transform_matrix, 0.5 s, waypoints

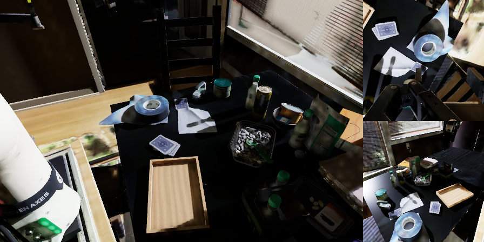R 304 224 488, 11 23 -97, -21 96 20, 64. Camera 161 -406 623, 37 66 -65, 86 -51 -3
matrix: -0.971 -0.213 0.107 0.304 -0.185 0.957 0.226 0.224 -0.150 0.199 -0.968 0.488; gripper: 0.064

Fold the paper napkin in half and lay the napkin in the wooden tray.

matrix: -0.991 0.104 0.084 0.418 0.114 0.987 0.118 0.188 -0.070 0.126 -0.990 0.332; gripper: 0.040
